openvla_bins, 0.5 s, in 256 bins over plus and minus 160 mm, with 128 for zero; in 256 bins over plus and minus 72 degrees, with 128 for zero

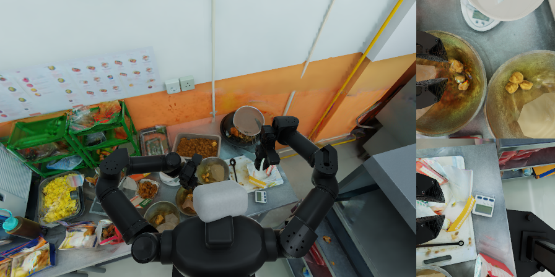R 286 164 1184, 3 73 68, -99 10 -7, 19. L -95 287 1220, 2 53 85, 92 33 -22, 25. Camera 1268, -1 -56 -83

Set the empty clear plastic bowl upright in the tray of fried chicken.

128 128 128 128 128 128 54 85 93 113 134 156 179 69
